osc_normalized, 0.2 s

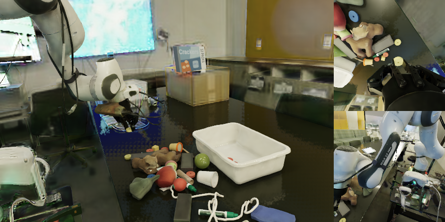R 466 534 157, 23 23 -95, -66 76 3, 34. Camera 268 -431 528, 36 89 -30, 92 -39 -7

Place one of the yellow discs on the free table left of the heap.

[-0.062, 0.113, -0.012, 0.004, -0.005, -0.003, 0.99]
